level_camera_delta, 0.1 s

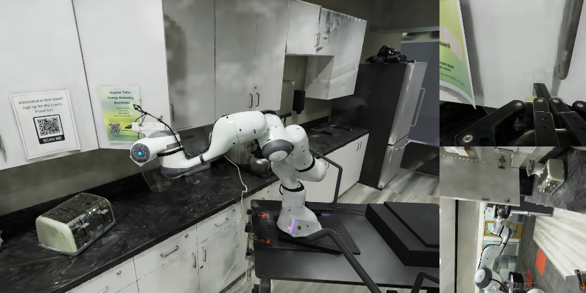R -297 368 1100, -8 21 98, 100 4 7, 0. Camera 883, 0 33 94, 100 0 0

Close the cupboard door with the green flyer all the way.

R503506512501496501500
